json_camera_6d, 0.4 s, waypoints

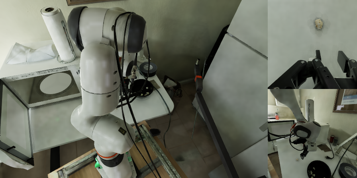R -88 49 1027, -17 80 57, -70 -51 50, 37. Camera 862, 0 -67 -74
{"arm": {"position": [-0.088, 0.049, 1.027], "rotation": [-0.690, 0.317, -0.651, -0.703, -0.509, 0.497], "gripper": 0.037}}

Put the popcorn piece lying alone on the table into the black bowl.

{"arm": {"position": [-0.114, 0.058, 1.018], "rotation": [-0.728, 0.257, -0.635, -0.650, -0.553, 0.522], "gripper": 0.037}}
